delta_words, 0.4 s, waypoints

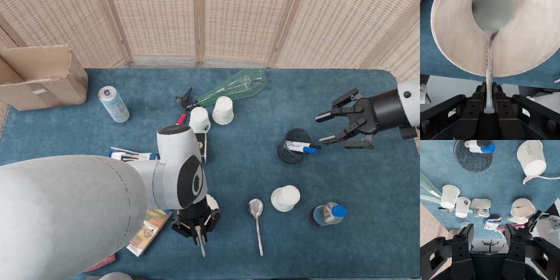R 276 575 255, -71 70 -1, 2 1 -100, 45. L -15 771 22, 16 76 -63, 97 -1 24, 8. Camera 848, 1 93 37, 100 -1 0

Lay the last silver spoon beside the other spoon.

R open 1 L up 8 away 1 tipaway 7 tipleft 2 close 8
